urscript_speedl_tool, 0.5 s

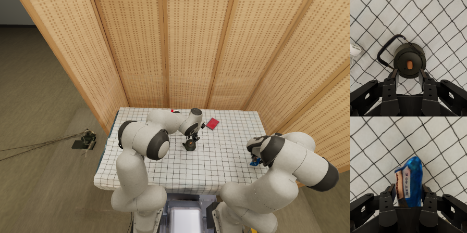R 609 1076 440, 0 100 0, 76 0 -65, 42. L 130 1026 587, -1 100 -1, 70 0 -71, 35. Camera 1153, 0 79 62, 100 0 0

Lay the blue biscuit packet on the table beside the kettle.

speedl(in_tool([-0.032, -0.116, -0.005, 0.01, 0.00, 0.34]), a=5) # right
rq_move(129) # right
speedl(in_tool([-0.021, -0.112, -0.012, 0.06, -0.13, 0.48]), a=5) # left
rq_move(1) # left
